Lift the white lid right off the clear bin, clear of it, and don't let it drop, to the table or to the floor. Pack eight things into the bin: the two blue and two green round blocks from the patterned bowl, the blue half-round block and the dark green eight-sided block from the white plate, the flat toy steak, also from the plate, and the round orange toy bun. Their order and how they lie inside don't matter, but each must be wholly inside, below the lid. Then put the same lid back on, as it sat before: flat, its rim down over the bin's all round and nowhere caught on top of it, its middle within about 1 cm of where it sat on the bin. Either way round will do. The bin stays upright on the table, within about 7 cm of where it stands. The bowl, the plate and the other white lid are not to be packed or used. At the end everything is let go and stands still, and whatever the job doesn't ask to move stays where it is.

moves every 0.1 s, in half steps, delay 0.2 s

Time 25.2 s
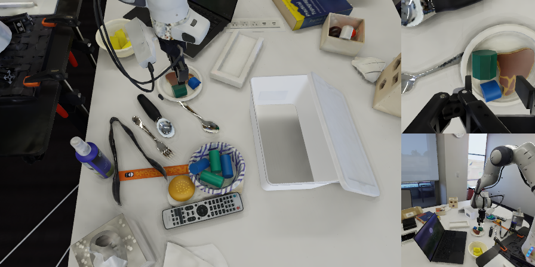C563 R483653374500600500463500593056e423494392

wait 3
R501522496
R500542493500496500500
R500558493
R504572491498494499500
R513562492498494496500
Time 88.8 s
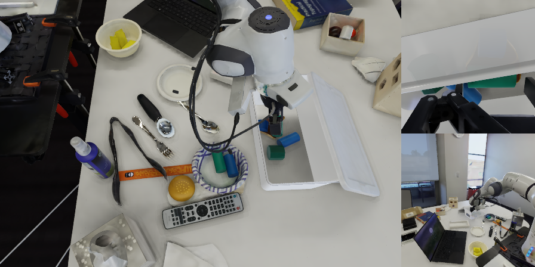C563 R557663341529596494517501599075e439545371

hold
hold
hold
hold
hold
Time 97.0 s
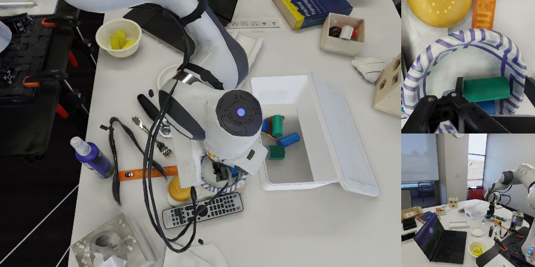C563 R510666314493598518479480596075e432528347

R528522495497500493500
R528518495497500493500
R526518494497500493500
R523514495497500493500
R519512494499500494460
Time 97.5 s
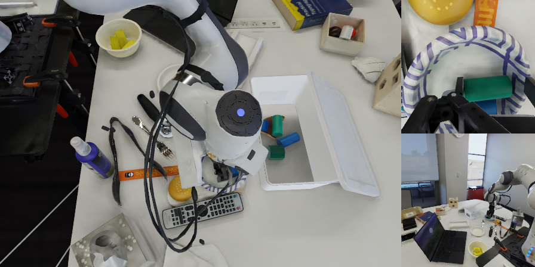C563 R511667314494598518479481596075e432528347

R519512494498500496460
R518512496498500496460
R518512496498500496460
R515512496498500496460
R515512496500500497460
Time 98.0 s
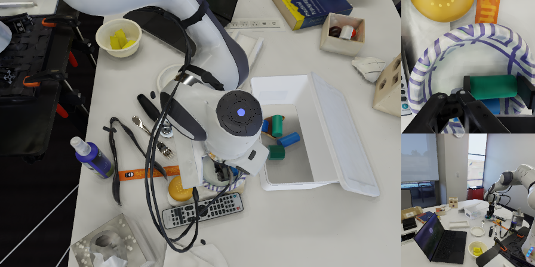C563 R512667314494598518479482596060e432529347

R511512498500500497460
R500500500
R500500500
hold
hold
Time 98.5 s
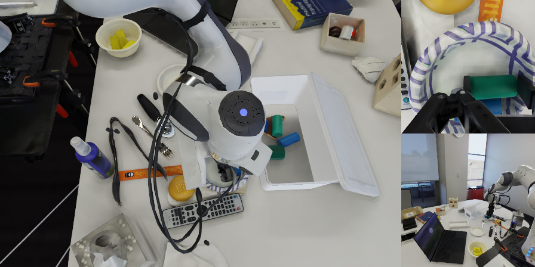C563 R514667314496598517478483596060e432530347

R496488499
R491474499
R488462496
R483450496
R480428498
R474410501
R468376504
R461348507
R471328516500506497490
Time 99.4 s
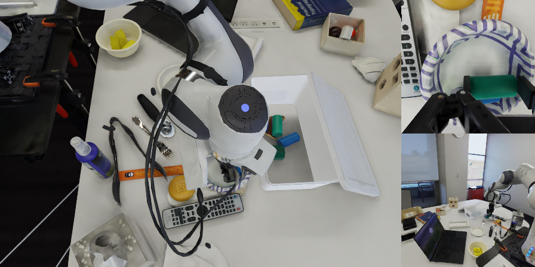C563 R515661312498599516479484596060e431525347

R480320525497516490490
R514352552495524487490
R549390576494530481490
R579442596493530478490
R597480601493528478490
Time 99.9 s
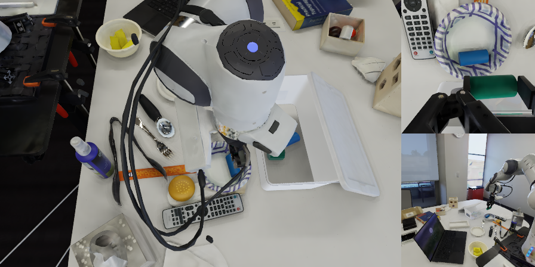C563 R521635312507599513483489598060e427509351

R606502595495528479490
R616512585495530479490
R627518573495528479490
R637522566492528480490
R633544558492530477490
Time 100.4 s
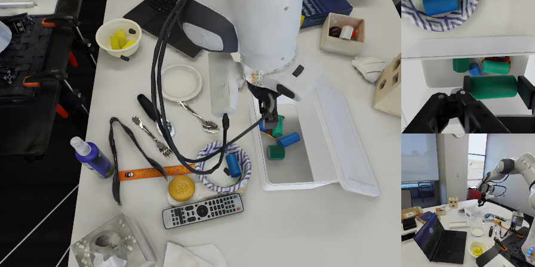C563 R542631331522597506497495600060e431510361

R628564552490532473490
R592586533492526477490
R560596516494520481490
R534590497497514488490
R523576489497510493490
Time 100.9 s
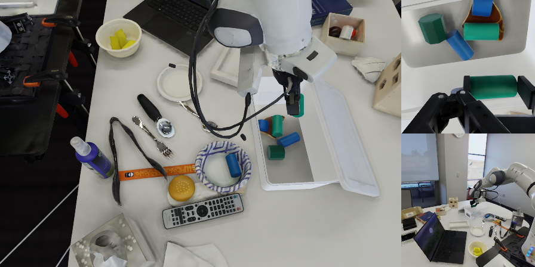C563 R561642343536593496512499599060e438528370

R518556488499506494490
R519542491499506494490
R516530494501504496490
R515522493
R513514495
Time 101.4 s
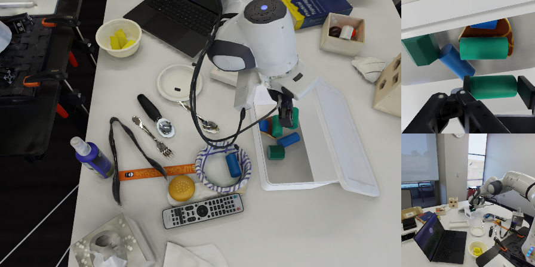C563 R563658343538592493516501599060e439544371

R512508494
R509504494501504498515
R508502496501504498515
R505498496502504501515
R505494496502504501510
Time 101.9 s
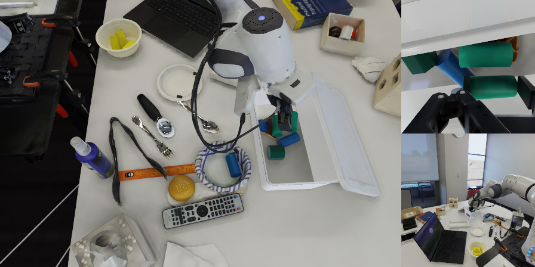C563 R564662343540592493516501599062e439550370

R503492495
R501492496
R501494496
R498496499
hold
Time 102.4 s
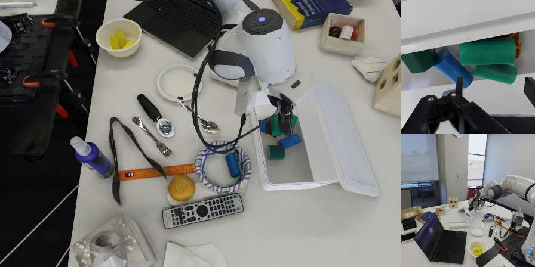C563 R565662342540591493516500599075e439551370

R499500504
R498500506
R499500504
hold
hold
